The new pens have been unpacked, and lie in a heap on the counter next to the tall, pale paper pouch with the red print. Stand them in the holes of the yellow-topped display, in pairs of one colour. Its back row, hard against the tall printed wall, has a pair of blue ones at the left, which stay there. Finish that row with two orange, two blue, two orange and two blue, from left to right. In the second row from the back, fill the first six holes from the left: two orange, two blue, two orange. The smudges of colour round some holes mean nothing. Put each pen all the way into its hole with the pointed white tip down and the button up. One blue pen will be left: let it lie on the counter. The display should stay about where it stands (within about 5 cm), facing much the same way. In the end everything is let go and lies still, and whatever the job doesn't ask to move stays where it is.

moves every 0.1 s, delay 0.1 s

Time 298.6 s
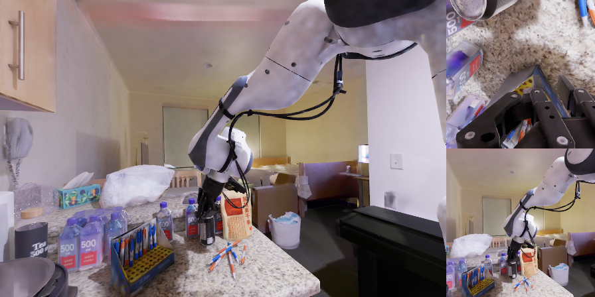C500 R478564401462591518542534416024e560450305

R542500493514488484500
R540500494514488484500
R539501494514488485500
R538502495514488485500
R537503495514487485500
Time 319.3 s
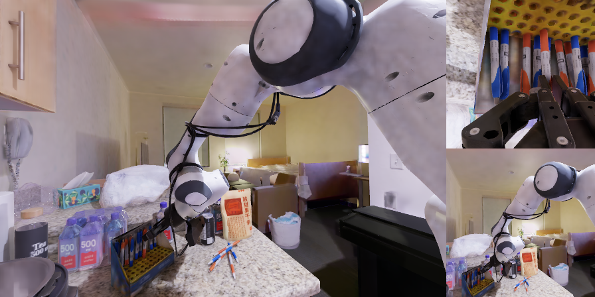C500 R432575393421560514485503401016e535464314

hold
R499500498
R499500498
hold
hold
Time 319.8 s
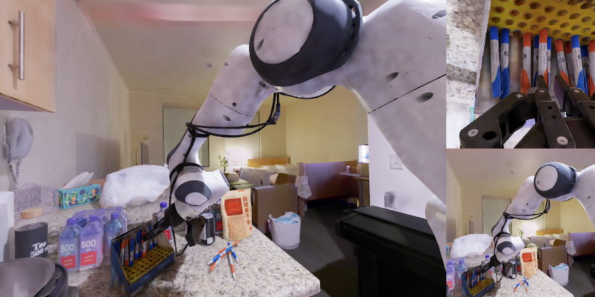C500 R431575393421560513485502401016e535464314

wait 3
R503496500
R505492499
R511484498499500499500
R517476497497501499500
R530471494491505496507
R542470491486507494507
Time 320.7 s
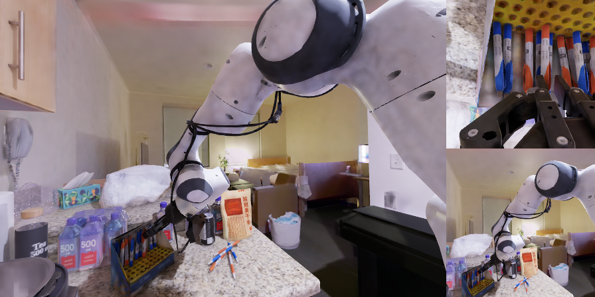C500 R432573394421560513486502401016e536464314

R537477490488507494505
R542484491485508494500
R547493493483510492500
R553500497480512490500
R555501498478513489500
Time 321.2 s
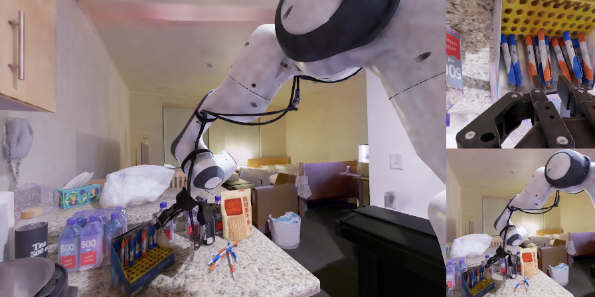C500 R445566395428569509475487404023e545457311

R555502498477513490500
R554503498477514490500
R553504498478514490500
R552505498478515489500
R551506498479515489500
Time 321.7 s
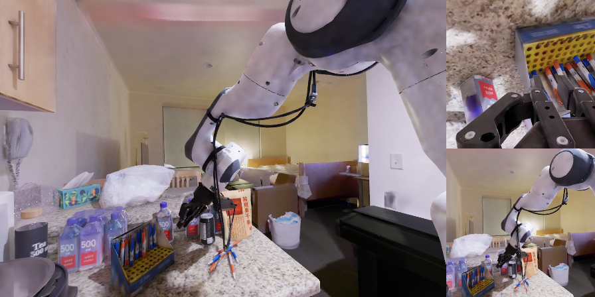C500 R463569399440580502456470415023e550455311

R550507499480516488500
R549508499480516488500
R549509500480516487500
R548510501481517487500
R547510504482517486500
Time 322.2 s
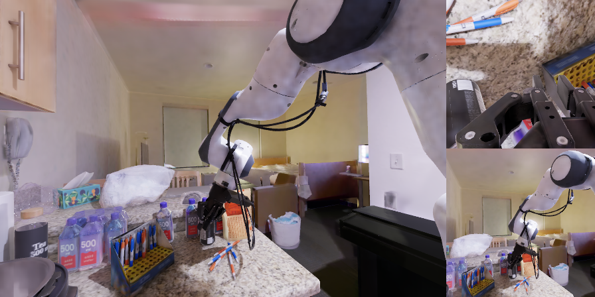C500 R481573402454588493436461434023e552455313

R544513506483518486500
R542515508484518485500
R539519508484518484500
R536520508485517484500
R524515506489513488500
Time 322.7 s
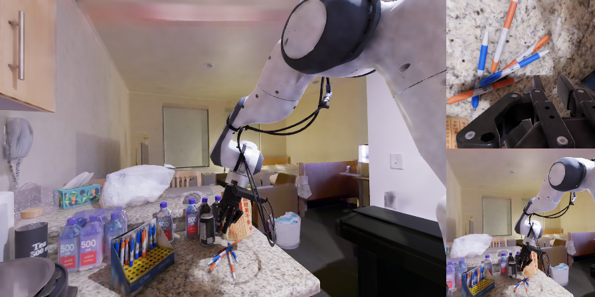C500 R498578405467593484417464458023e552456316

R517517505490512488500
R513517503490512488500
R511517502490511488500
R508517502492510489500
R505515502493509490500
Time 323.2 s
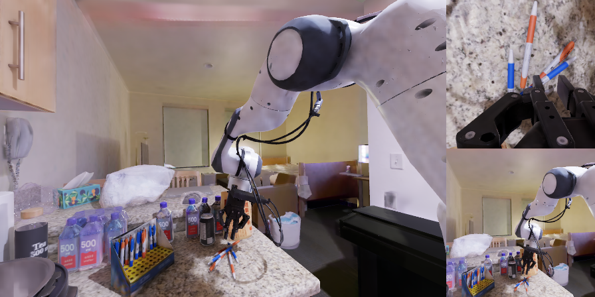C500 R505585406477595478408472474023e548460321

R503512501494508491500
R502509501495506493500
R502508500495506493500
R502507499495506493500
R502507499495506493500
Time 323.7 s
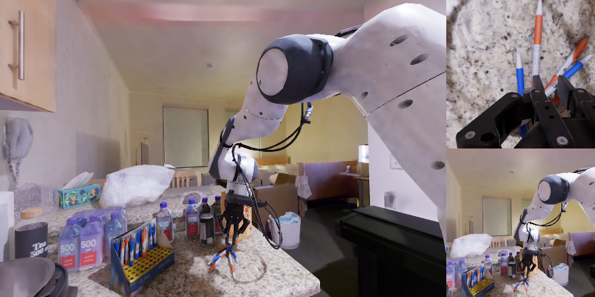C500 R505590407483595475404478483023e544464324

R502505499496504495500
R501502499497503496500
R501499499498502497500
R501497499498501497500
R501496498498501498500
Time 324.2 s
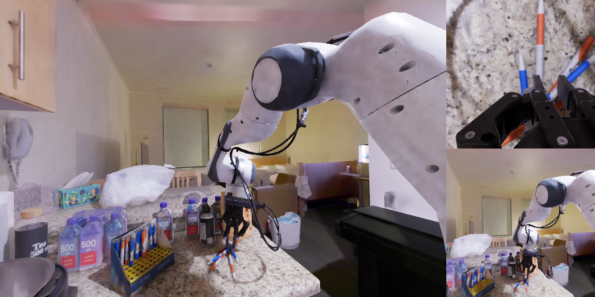C500 R505592407485595473403481486023e542466325

R501496498498501498500
R501497499
R501499499
hold
hold
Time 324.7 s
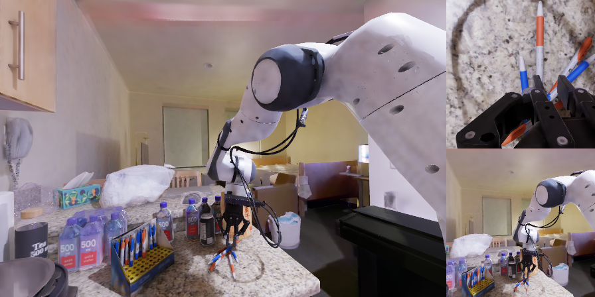C500 R506591407486595472402482488023e542466325

hold
hold
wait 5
R499508499
R498516499501500500500
R497517499
